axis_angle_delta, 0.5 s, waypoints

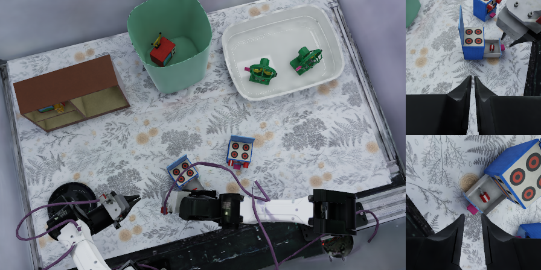R 166 73 70, 35 39 -85, 90 -38 19, 26. L 212 235 162, 30 -91 -29, -95 -32 0, 4. Camera 57 88 1387, 22 -6 -97, -27 -96 0

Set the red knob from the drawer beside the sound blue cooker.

right position: 2.0 1.2 -0.4; rotation: -0.56 0.22 0.80 27.8; gripper: 2.6
left position: 0.0 -0.1 0.0; rotation: -0.06 0.83 0.56 0.3; gripper: 0.3
